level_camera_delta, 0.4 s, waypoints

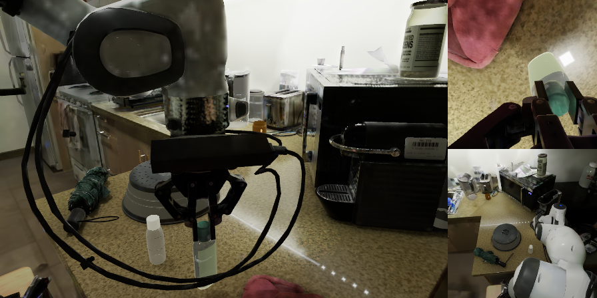R -38 279 393, 0 100 0, -99 0 -17, 22. Camera 409, -1 34 94, 100 2 0

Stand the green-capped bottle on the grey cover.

R478403538500499501478
